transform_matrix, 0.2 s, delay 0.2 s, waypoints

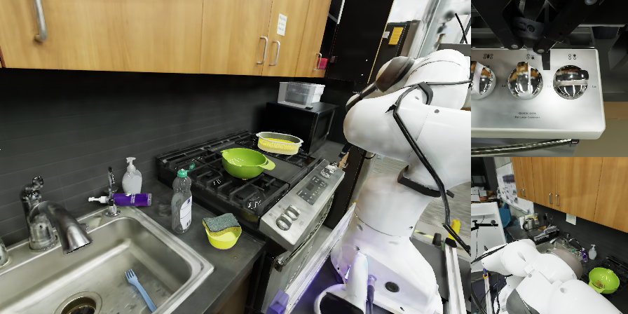R 257 -738 280, 29 3 -96, 7 -100 -1, 64. Camera 12 539 687, 55 -74 -39, -77 -63 11
matrix: 0.956 0.068 0.285 0.257 0.062 -0.998 0.030 -0.738 0.286 -0.011 -0.958 0.280; gripper: 0.064

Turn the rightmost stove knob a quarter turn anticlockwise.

matrix: 0.952 0.047 0.303 0.256 0.044 -0.999 0.019 -0.738 0.303 -0.005 -0.953 0.282
